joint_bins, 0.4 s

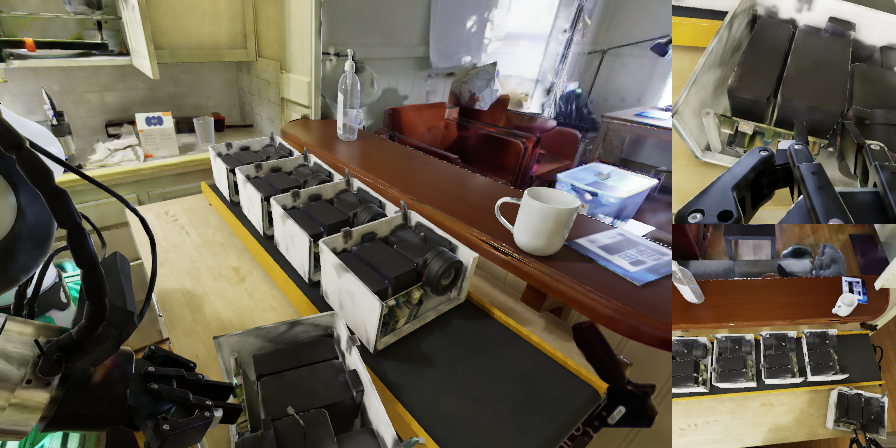R joints -42 -9 -25 -157 82 134 29, 298 -327 120, 80 5 -60, 18 -97 14, 31. Camera 313 -607 496, 32 81 -49, 94 -35 3

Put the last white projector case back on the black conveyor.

135 147 159 178 17 130 175 89
